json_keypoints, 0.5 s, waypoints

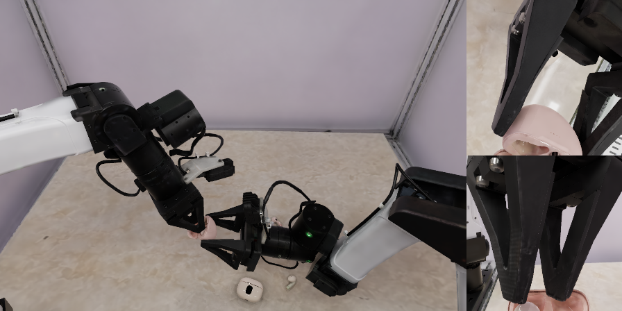R 175 45 193, 4 98 17, 100 -4 -1, 49. L 171 70 224, -7 -41 -91, -83 -48 29, 22. Camera -146 -6 657, 75 2 -66, 3 -100 0
{"right": {"points": [169.9, -73.1, 172.0, 140.0, 46.3, 192.9, 209.2, 43.7, 192.3]}, "left": {"points": [180.1, 119.4, 332.9, 154.1, 59.9, 229.9, 188.6, 80.1, 218.0]}}

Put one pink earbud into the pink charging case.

{"right": {"points": [169.5, -73.4, 170.4, 145.6, 46.0, 190.8, 203.6, 43.6, 190.2]}, "left": {"points": [176.5, 140.9, 359.5, 151.1, 81.2, 256.4, 185.4, 100.8, 244.9]}}
